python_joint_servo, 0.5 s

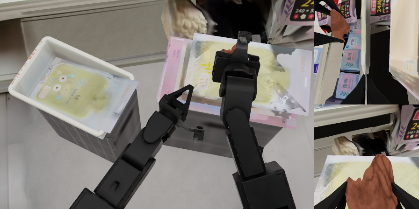R joints -30 2 20 -87 0 -26 62, 592 -142 670, 82 -8 -57, -11 -99 -1, 56. L joints 19 -4 -35 75 -74 3 2, 526 -34 601, 83 -56 2, 1 -3 -100, 2. Camera 109 37 1542, 37 1 -93, 3 -100 0
right.servo_j([-0.529, 0.031, 0.349, -1.515, -0.002, -0.450, 1.085])
right.gripper.move(0.056)
left.servo_j([0.327, -0.078, -0.615, 1.310, -1.299, 0.050, 0.039])
left.gripper.move(0.002)

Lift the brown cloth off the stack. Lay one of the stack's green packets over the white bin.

right.gripper.move(0.050)
left.servo_j([0.286, -0.197, -0.569, 1.423, -1.237, 0.020, 0.060])
left.gripper.move(0.000)
